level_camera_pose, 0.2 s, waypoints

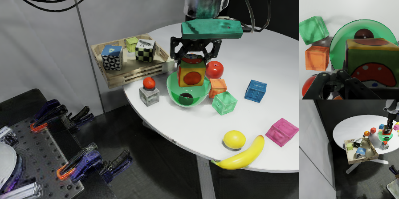R 131 356 507, 0 100 -1, -100 0 -1, 75. Camera 507, 0 70 71, 100 0 0
R533589377500600499400500499075

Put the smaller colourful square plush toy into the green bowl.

R534593378500600500400500499035
